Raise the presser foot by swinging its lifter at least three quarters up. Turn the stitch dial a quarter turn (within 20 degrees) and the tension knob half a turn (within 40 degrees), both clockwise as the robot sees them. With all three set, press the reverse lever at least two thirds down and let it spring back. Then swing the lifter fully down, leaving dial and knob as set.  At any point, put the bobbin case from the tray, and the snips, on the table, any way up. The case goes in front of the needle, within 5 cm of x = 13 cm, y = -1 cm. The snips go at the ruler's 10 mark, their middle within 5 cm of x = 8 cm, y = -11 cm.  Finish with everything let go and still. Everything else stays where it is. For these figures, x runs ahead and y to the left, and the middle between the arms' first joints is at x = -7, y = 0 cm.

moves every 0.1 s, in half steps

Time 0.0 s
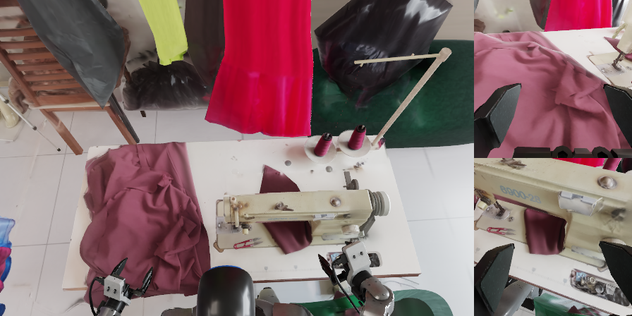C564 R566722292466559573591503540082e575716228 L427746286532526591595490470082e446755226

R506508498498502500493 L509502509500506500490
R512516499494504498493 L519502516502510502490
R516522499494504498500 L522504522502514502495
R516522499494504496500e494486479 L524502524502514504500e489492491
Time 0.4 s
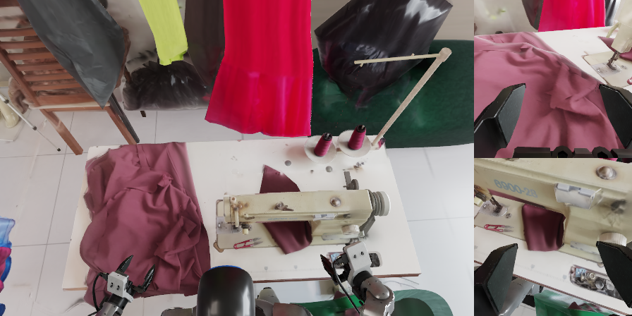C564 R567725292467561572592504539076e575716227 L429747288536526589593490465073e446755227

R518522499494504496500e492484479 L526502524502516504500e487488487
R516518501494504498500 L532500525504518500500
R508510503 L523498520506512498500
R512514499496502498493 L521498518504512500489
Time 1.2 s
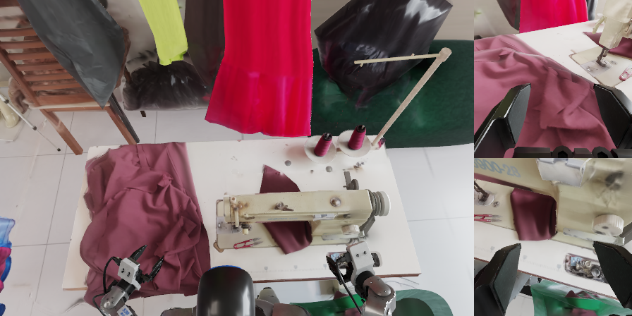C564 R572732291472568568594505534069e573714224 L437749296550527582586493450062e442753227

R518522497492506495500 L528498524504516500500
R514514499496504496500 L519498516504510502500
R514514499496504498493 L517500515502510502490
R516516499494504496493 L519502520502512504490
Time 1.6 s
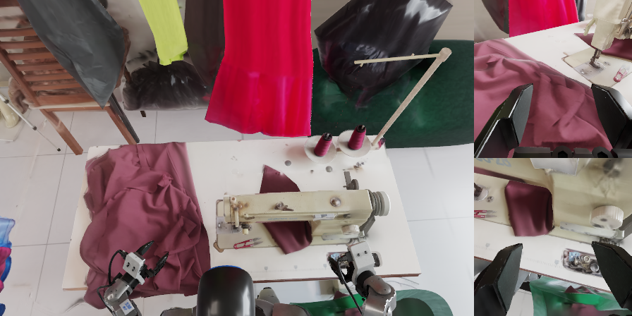C564 R575736291474571566595506531065e573714223 L441749299556526579582494443055e441753230

R518520497492504495500 L524502524504514502494
R520522498492504495500 L524502524504514502500
R520522500494504496500 L524502524504514502500e485496517
R518520499494504496500 L524502526502514504500e482494519
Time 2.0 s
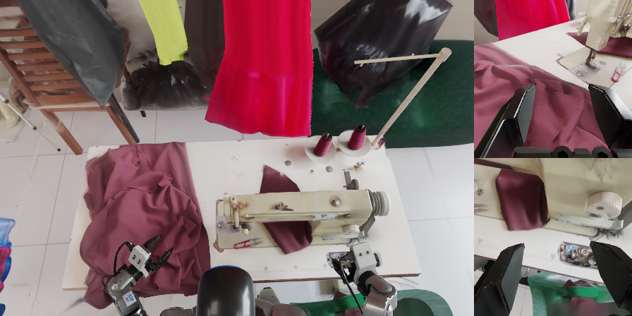C564 R577739290476573564596506529063e573713223 L445750302561526574578496437052e439754233

R512512501496502496500 L519498518502512502500
R514514501496502494492 L521496518504512500490
R516516499494502494492 L521498520504512500490
R518520499492504493500 L524498524504514500494
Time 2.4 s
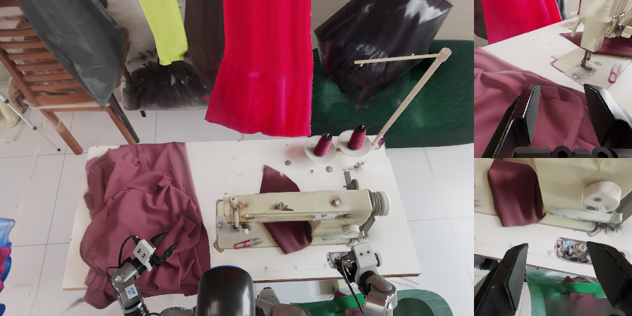C564 R580743290479576561596506526056e574713224 L449751306567526569572496431042e437753236

R520520500492504493500 L524500524504514502500
R518520499494504496500 L524502524504516504500
R520518500494504496500 L524502524504516504500
R514510501496502496500 L517500517504510502500
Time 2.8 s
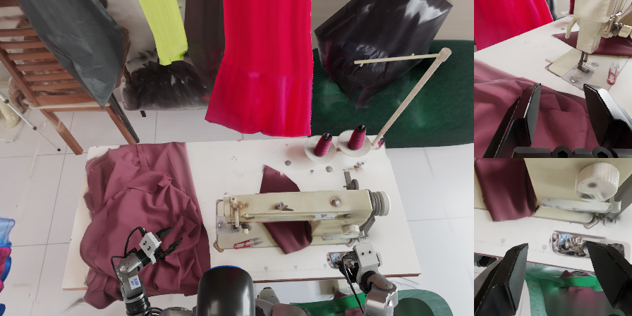C564 R583747289481579558597506523056e574713224 L453752310573527564566498425042e436753241

R514512501496502494493 L517498517504510502490
R514514501496502494493 L519498520504512502490
R518518501494502494500 L524498524504514502494
R518518501494504494500 L524500524504514502500
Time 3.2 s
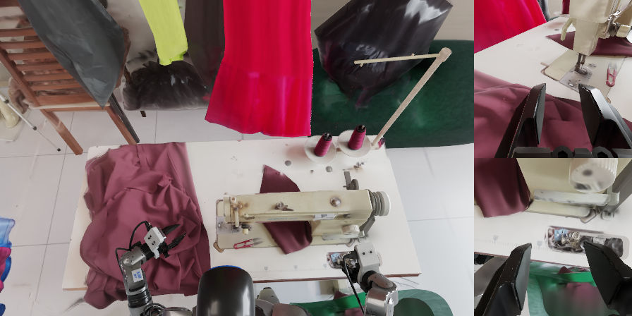C564 R585750288484581556598506520050e574713225 L457753313577526558561499421032e436753245

R518518501494504494500 L524498524504516504500
R518518501494504496500 L524500524504516504500
R514510501496502496500 L517498517504510502500
R514510501496502496493 L517498517504510502490
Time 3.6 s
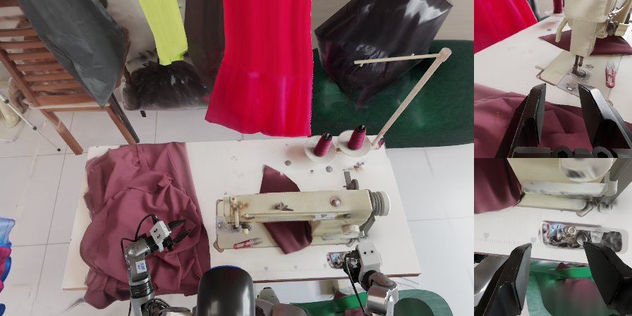C564 R588754288486584553598506517048e575713226 L461754317581527552554500416029e436753250

R516514501494502494493 L518496522506512502490e492490527
R518518501494502494500 L524496526506514502494
R518518501494502494500 L526496524504516502500
R518518501494502496500 L528492524506516500500
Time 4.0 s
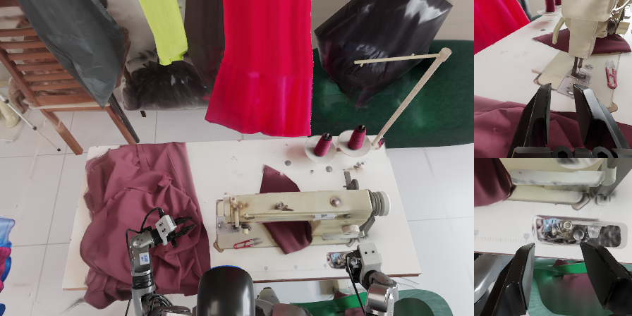C564 R590758287488586550599505515043e575714227 L465755320584528546547501412021e435751255

R520518504494502496500 L526494524506516500500
R514510503496502496500 L517496519504510502500
R514510501496502494493 L517496519504510502490
R514512501494502494493 L520494522506512502490
